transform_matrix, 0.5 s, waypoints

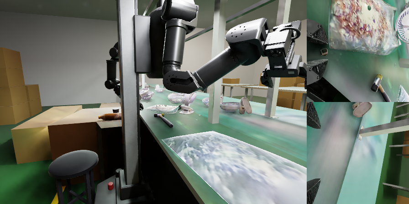R 378 -437 210, 75 32 -58, 39 -92 0, 92. L -79 259 10, 60 -59 -54, -70 -71 0, 29. Camera -282 -860 264, 26 95 -18, 96 -26 -1
right matrix: 0.532 0.391 0.751 0.378 0.229 -0.920 0.317 -0.437 0.815 0.003 -0.579 0.210; gripper: 0.092
left matrix: 0.386 -0.704 0.596 -0.079 -0.384 -0.710 -0.591 0.259 0.839 0.000 -0.544 0.010; gripper: 0.029

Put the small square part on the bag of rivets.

left matrix: 0.385 -0.704 0.596 -0.079 -0.383 -0.710 -0.591 0.259 0.839 -0.001 -0.544 0.009; gripper: 0.017
